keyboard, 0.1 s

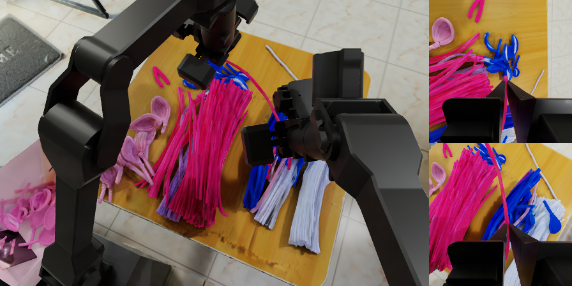R 130 471 234, -10 88 47, 98 1 19, 2. L 10 468 416, 3 95 30, 54 -27 80, 1. Camera 626, 0 91 42, 100 0 0

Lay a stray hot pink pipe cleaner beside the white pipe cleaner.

R> a1 f1 x2 L> z23
